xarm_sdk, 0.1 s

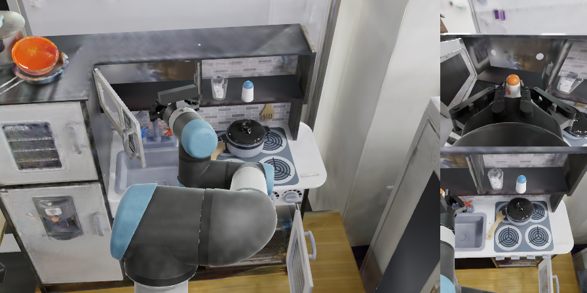R 755 121 523, 89 29 -34, 30 -95 0, 29. Camera -264 58 1354, 71 -6 -70, -7 -100 1
arm.set_servo_cartesian([755.0, 121.1, 523.1, -179.8, -69.8, 17.5])
arm.set_gripper_position(294)

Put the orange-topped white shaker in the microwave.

arm.set_servo_cartesian([781.9, 134.2, 518.4, -179.7, -69.9, 17.5])
arm.set_gripper_position(0)
